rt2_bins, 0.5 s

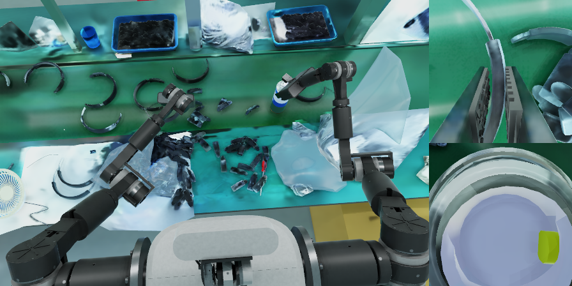R 676 -314 164, 34 27 -90, 65 -76 1, 66. L 697 126 61, 34 -5 -94, -14 -99 1, 11. Camera 7 18 1251, 38 -2 -92, -7 -100 0

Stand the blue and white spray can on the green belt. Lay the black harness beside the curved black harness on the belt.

0 127 127 112 128 128 128 95 128 128 101 128 128 128 255
